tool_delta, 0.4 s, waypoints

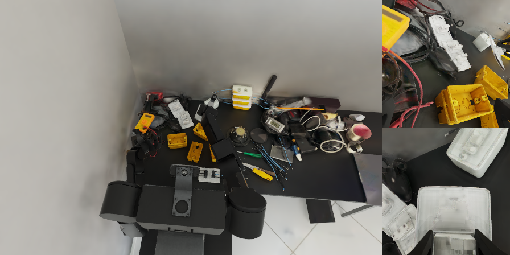R 87 1110 815, -11 78 61, 90 34 -26, 39. L -197 1075 617, 39 39 84, 84 -53 -14, 99. Camera 1221, 1 85 53, 100 -1 0

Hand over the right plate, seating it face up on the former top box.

R450457450545499525487 L504522494473492460500
